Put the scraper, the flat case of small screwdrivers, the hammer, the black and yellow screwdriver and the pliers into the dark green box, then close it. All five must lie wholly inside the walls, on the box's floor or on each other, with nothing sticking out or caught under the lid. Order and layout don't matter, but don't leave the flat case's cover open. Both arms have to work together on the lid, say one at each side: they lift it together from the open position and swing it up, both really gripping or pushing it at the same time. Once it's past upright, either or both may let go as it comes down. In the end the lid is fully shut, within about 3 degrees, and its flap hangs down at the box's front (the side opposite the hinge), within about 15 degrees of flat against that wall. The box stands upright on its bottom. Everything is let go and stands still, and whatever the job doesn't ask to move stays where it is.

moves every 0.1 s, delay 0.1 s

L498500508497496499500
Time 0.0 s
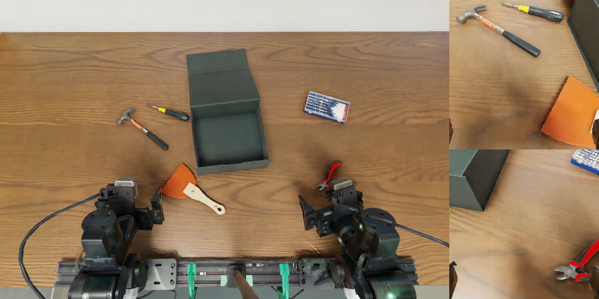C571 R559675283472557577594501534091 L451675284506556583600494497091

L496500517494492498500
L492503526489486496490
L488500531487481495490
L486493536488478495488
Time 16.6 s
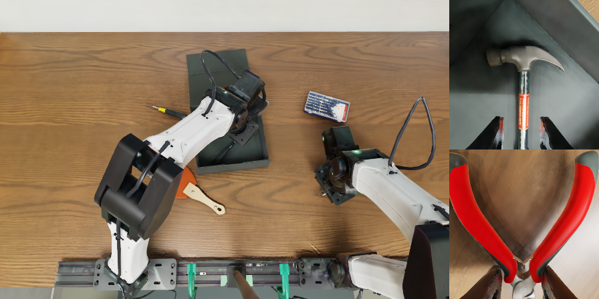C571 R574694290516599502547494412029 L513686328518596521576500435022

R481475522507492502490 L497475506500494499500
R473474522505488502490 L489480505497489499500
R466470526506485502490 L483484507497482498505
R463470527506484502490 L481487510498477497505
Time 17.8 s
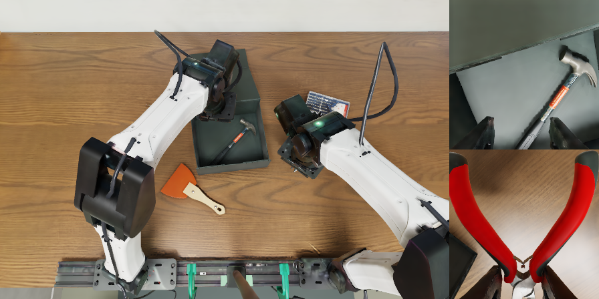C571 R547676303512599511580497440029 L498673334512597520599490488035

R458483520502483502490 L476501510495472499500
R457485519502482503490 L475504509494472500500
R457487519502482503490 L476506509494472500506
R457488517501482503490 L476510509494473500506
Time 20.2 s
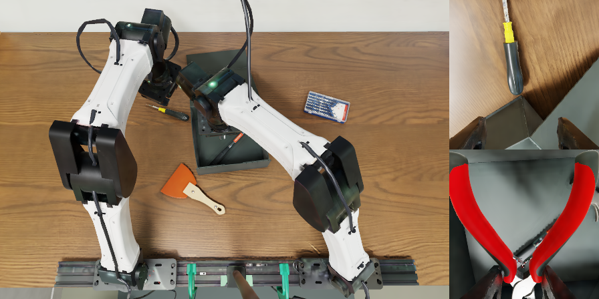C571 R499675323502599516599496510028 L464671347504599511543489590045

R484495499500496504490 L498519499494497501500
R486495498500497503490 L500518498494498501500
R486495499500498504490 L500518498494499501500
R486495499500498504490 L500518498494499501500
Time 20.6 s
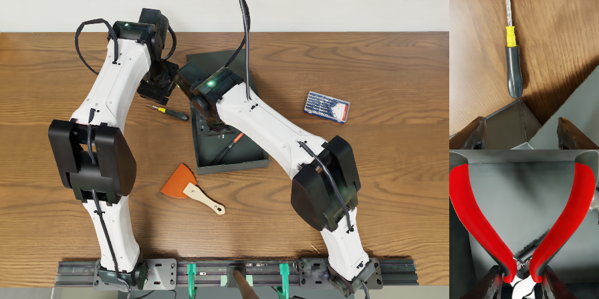C571 R498675324502599516599496512028 L463672347504599511539489591045

R487495499500498504490 L500518497494500501500
R489496499500498503490 L500515497495500501500
R493498499 L500508498
R497499500 L501502500
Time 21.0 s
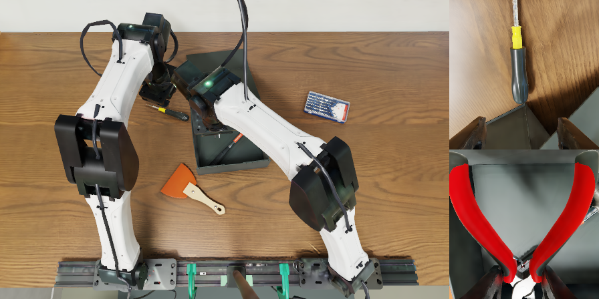C571 R495674323499599516599499513028 L463676347503600506539494592045

hold
hold
hold
hold
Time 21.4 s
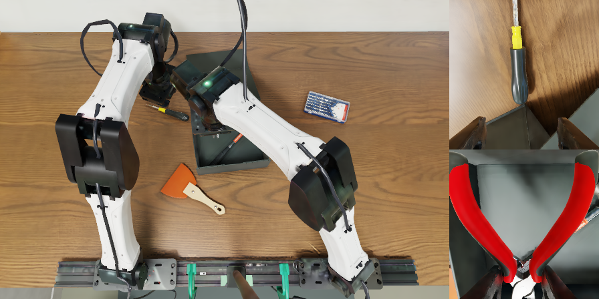C571 R494674323498599516599500514028 L463676347503600505539494592045

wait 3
R499512497 L499514499500499500500
R497523493500502500490 L498528498500497500500
R499533491 L497540494498496500500
R504534489498502497490 L497540490496496501500
R505529493499502498490 L498535492497496501500
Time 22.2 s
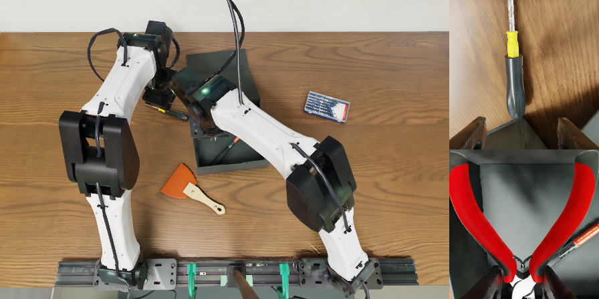C571 R492679323497598517599501514028 L463683348504600507537492593045

R506524494499502498490 L498528493497497501500
R506523494498502497490 L498524493497498501500
R505522495498502497490 L498521494
R505522496498502498490 L498520494
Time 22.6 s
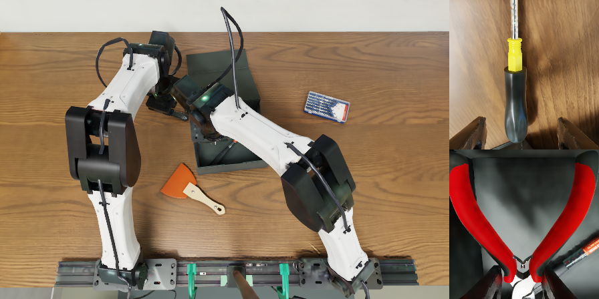C571 R492685323496598517599501514028 L463690348503600507534493594045

R506521495498502497490 L498518494
R506519495498502497490 L498517494
R505519495 L498517494
R505519495 L498517493
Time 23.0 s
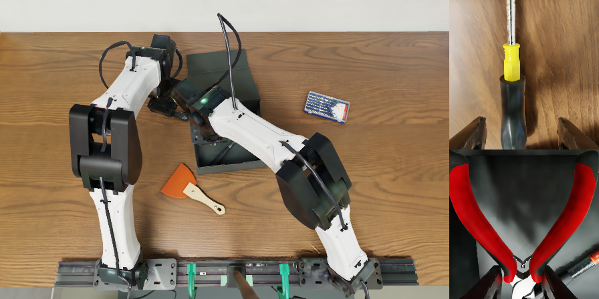C571 R492688323497599517599501514028 L463694348503600507534493594045

R506518495 L498517493
R507515494 L498514492
R507512494 L498511492
R506510495 L498509493
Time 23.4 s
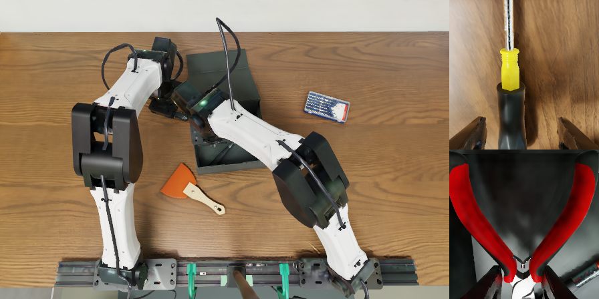C571 R492691323497599516599501514028 L463696348503600506534493594045

R506509495 L499508493
R506509495 L498508493
R505508496 L499507494
R503504498 L499503497
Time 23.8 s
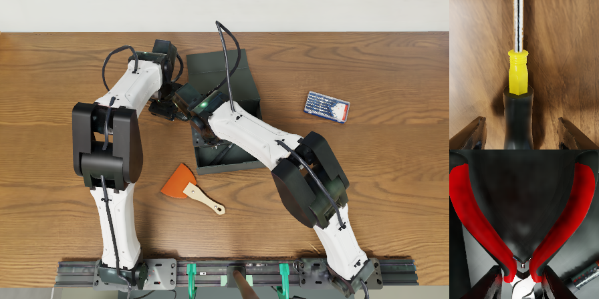C571 R493693322498599515599500513028 L463698347503600505534494594045

hold
hold
hold
hold
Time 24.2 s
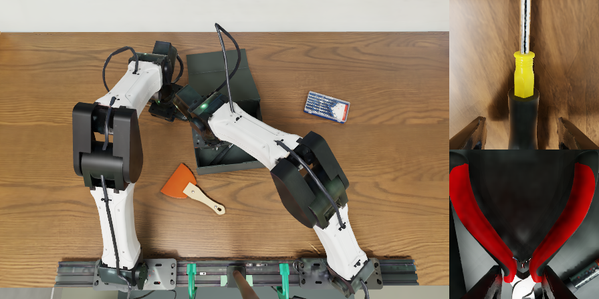C571 R493693322499599515599499512028 L463698347502600504534495594045

hold
R500499500501499500514 L500500500500500500460
R500499500500499501514 L500500500500500500460
R500499500500499500512 L500500500500500500479
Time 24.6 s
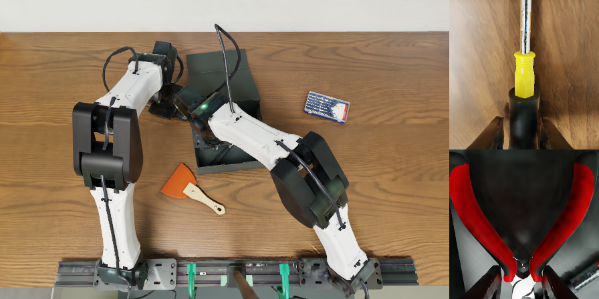C571 R493694322499599516599499512035 L463698347502600504534495594020

R500498500 L500500500500500500483
R500497500 L500500500500500500483
R499498500 L500500500500500500483
R498486501 L489491499
R497474502 L478482497
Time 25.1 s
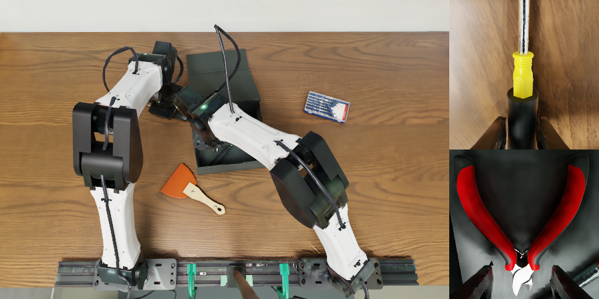C571 R493694322500599515599498512041 L463698347502600504534495594019

R496453506 L475461498
R492436511504500504500 L476441500
R506444515505495506508 L489427509507506499490
R519457519506490507508 L501421518512511498490
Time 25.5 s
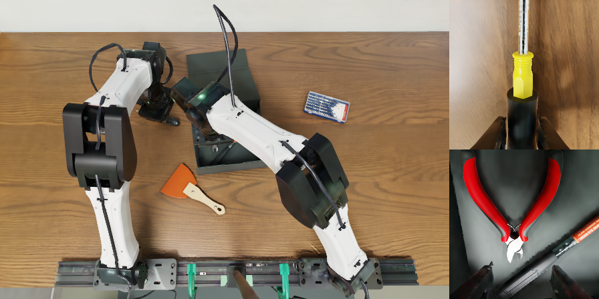C571 R495684321503599512599495513043 L456694341502600494532505595019

R528469517505487506500 L505428515512513498490
R537479516503486504509 L510442509510515498490
R539486513502483503509 L516452504508517498490
R540488511501481503500 L519455501508518498490
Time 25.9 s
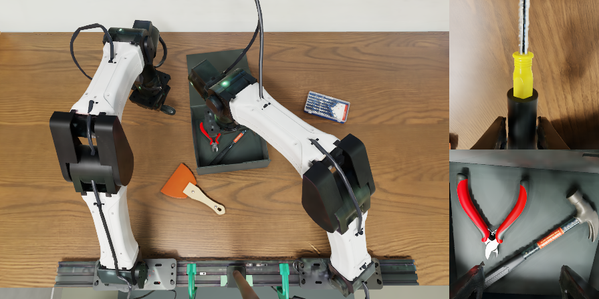C571 R504677326498599516597498524055 L456680343502600498541501591019

R527488508501485504500 L518460503509515497490
R526487509502485504509 L524464500509515497490
R529487509503484505509 L530467497508516497490
R537487511502482505500 L537470492507518497490
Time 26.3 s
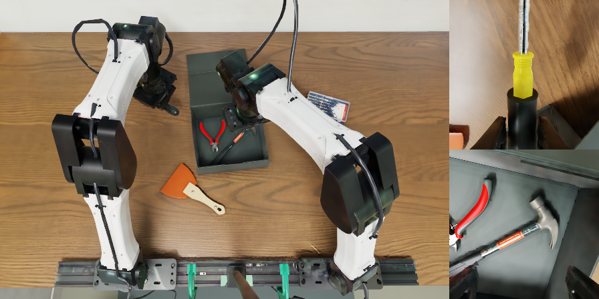C571 R515677329495599516593499537063 L461676342502600499553500585019

R528487509502486504500 L529474493506514497490
R526487509503485505509 L528478490505514497490
R528489509503483505509 L530482488504515497490
R535488510503482505500 L535483486504517497490
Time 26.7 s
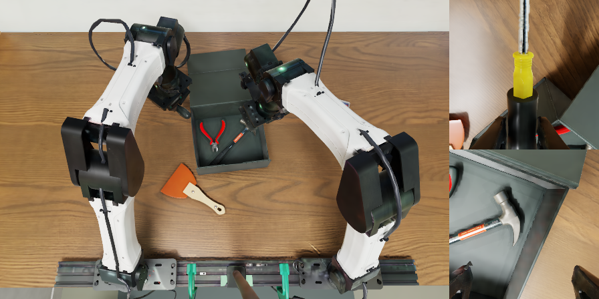C571 R526676333492599515587500549072 L470674339502600499564500577019

R526487509503486505500 L529481491505513496490
R525487508503485505509 L529480491505513496490
R527488509504483505509 L530480490505514496490
R535488511504482505500 L534481488505517496490
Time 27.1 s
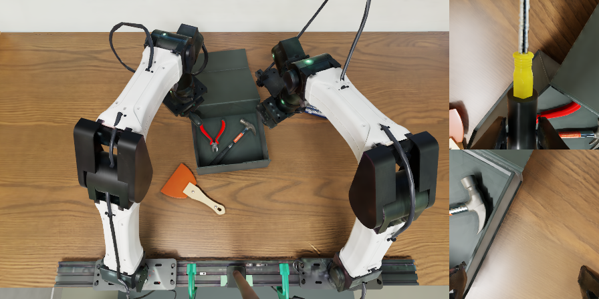C571 R537676336488598514580501559080 L479675335502600498573500568019

R526488508503486505500 L529481490505514496490
R525488507503484505509 L529481490505514496490
R526489509503483505509 L530481490505514496490
R534489514504481506500 L536481488505516496490
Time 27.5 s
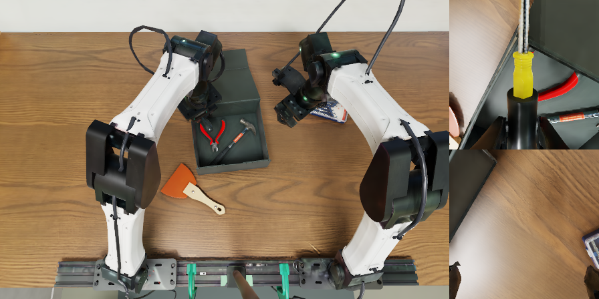C571 R548676338485598512572502569088 L487676332502600497582500557019

R524489515505486505500 L529481490505513496490
R523494515504484505500 L529482490505514495490
R525499514503483505500 L530483490504514495490
R533500517503481506500 L535484487504516496490
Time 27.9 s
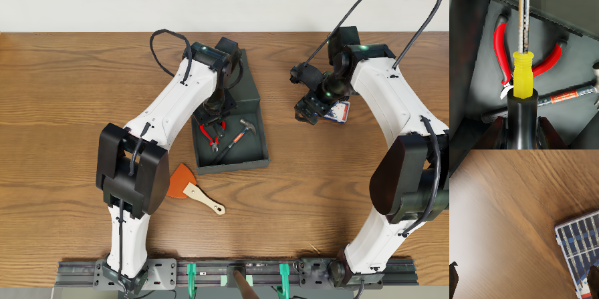C571 R559674341481598512562502579090 L496676329502600498589499546019

R526499515503486505500 L529483490503514496490
R524499515504485505500 L529484491503514495490
R522498515504485505500 L529485494504513495490
R524499515504485505500 L530486495504513495490
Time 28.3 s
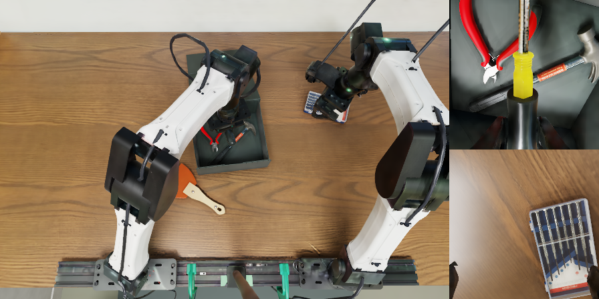C571 R569675345478597510551502586090 L504676324502600498594499534019

R525500514504487505500 L531486494503513495490
R517499511503490505500 L525488497502510496490
R512498510503491505500 L520491498502508496490
R509498510503493504500 L517493498501508497490
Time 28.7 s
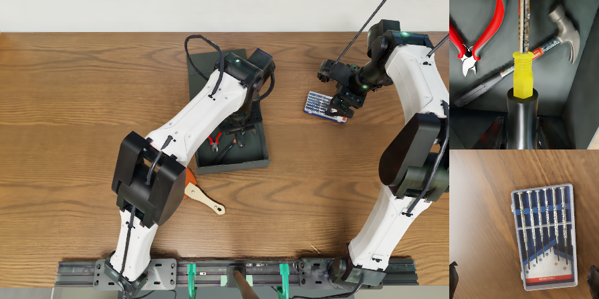C571 R577677347476597508541502591090 L511675322504600500597496525019

R509498510503494504500 L517492497501507497490
R509499508503495504500 L517492497501507497490
R509499508502496504500 L515492497501506497490
R509498507502496505500 L515491498501506497490
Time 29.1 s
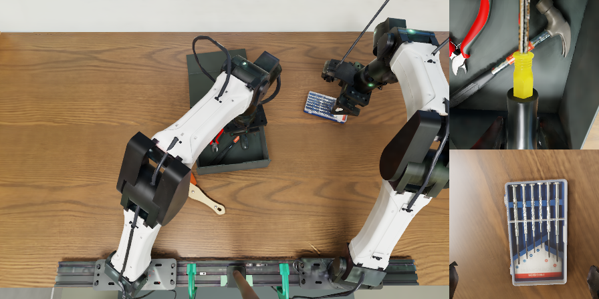C571 R580677349475597508535501594090 L514675321504600500598496521019

R509498508502496505500 L514492498501506497490
R507498507502497504500 L514492499501506497490
R504498507502498504500 L511492499501505497490
R501498505502499504500 L510491500501504497490
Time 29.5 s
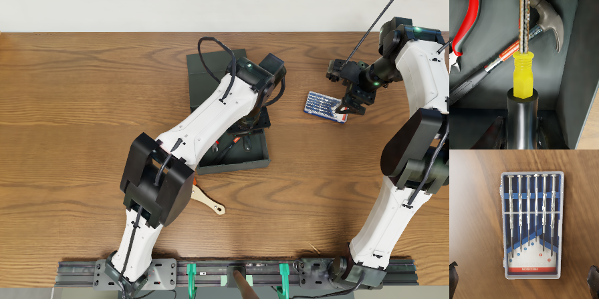C571 R583677350474596507531501595090 L516675320504600500598496518019

R500498505502500504500 L509491500501504497490
R500498505502501504500 L508491500501503497490
R500498504501501504500 L508491500500503497490
R501499504501501503500 L508491500500503497490
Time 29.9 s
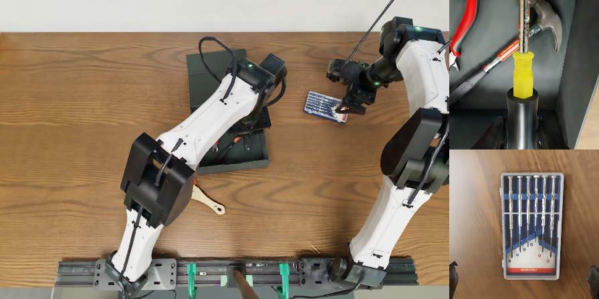C571 R583677350473596507530501595090 L516675320504600500599496517019

R501499503 L508493500501503497490
L505496499
L503498499
L501498500
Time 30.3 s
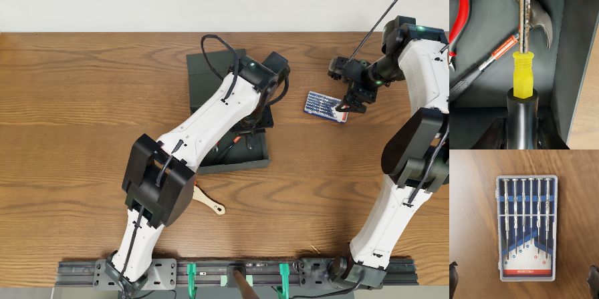C571 R583677351471595509531501595090 L518674320505600500599495514019

L500498501
L500498501
L500498501
L499498501
L500498501
L500498501
L500498501
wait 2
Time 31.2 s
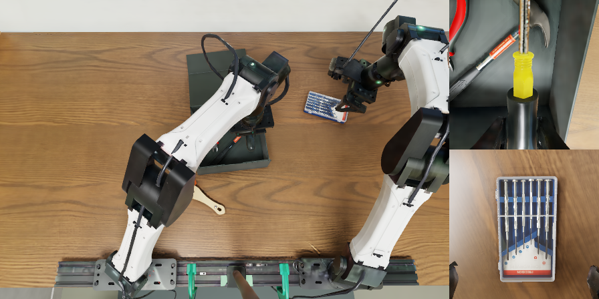C571 R583677351471595509531501595090 L518673320506600500599494514019

hold
R498514500 L499512499
R496528501 L500525498
R493540499 L497535495
R491543494496499501500 L494535491497500502490
R490539494495499501500 L495530492497500502490
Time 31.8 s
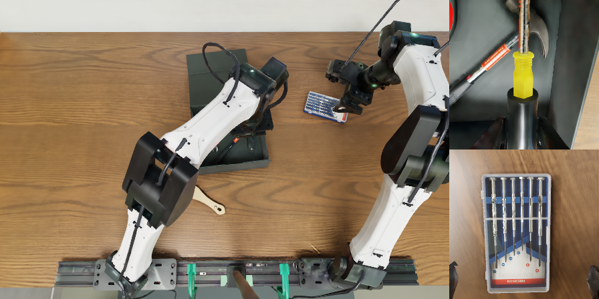C571 R584683353471595512531498595090 L519680322507600502599492514019

R491529493496500501500 L495524492497500502490
R490523495497499501500 L496523493497500502490
R489520495497499501500 L496525494497500502490
R489520495497500501500 L495526493496500503490
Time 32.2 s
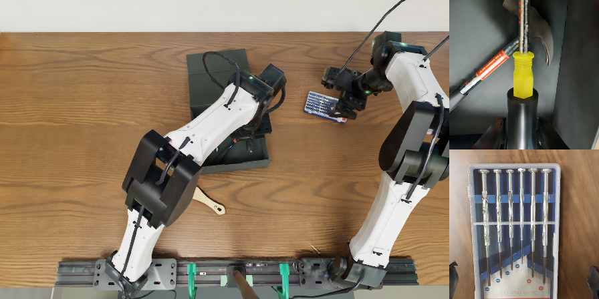C571 R584690354471595511531499595090 L519684322508600503599492514019

R489520494496500501500 L494526492496500503490
R489518494496500501500 L494526492496500503490
R490517495497500501500 L494526492496500503490
R490517495 L494526492496500503490
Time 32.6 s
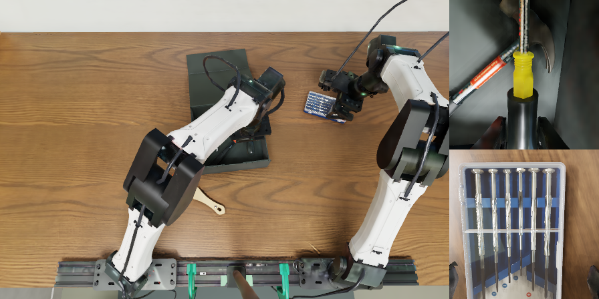C571 R583694354471595510531499595090 L520687322509600504599491513019

R490517494497500500500 L494526492495500503490
R490515493496500501500 L494523491495500504490
R491512492496500501500 L494520492496500503490
R492510493497500500500 L494517492496500503490
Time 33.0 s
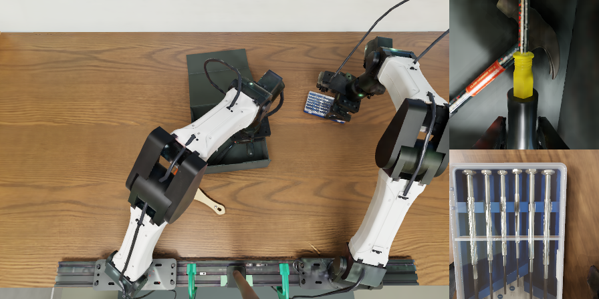C571 R582696355471595510531499595090 L520690322508600503599492513019

R492508493 L494515492496500503490
R492508493 L494515492496500503490
R492508493497500500500 L494515492496500503490
R494504495 L494514492497500503490
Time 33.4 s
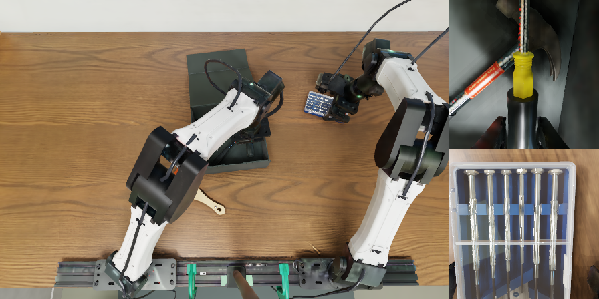C571 R581698354471595509530500595090 L519691322508600502599492514019

R497502498 L496509495
L499503499
R500501498
R500501498
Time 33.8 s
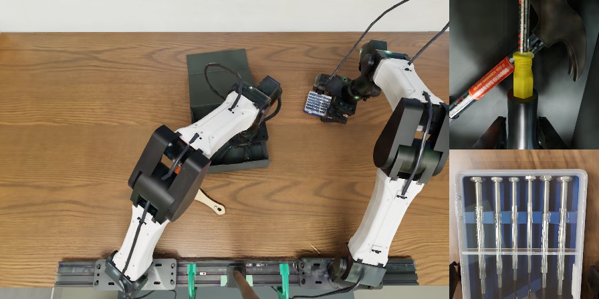C571 R580698353471595508530501595090 L518694320505600499599495514019

R500501498
R500501498
R500501498
R500501498499500500460 L501500500500500500514
R500501498499500500460 L501500500500500499514
R500501497499500500460 L501499500500500499511
R500501498499500500460
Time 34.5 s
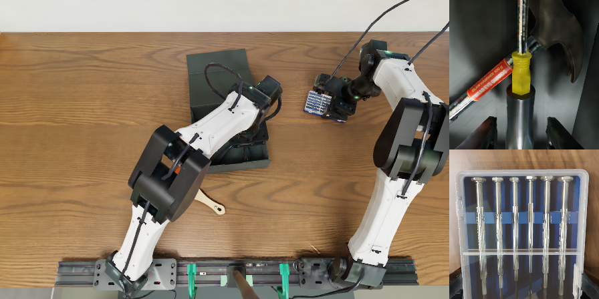C571 R580698354471595508531501595069 L518694320506600500599494514031

R500501497499500500460
R500501498
R498485498 L501487500
R496470497 L501474502
R477458493501507500490 L502452504
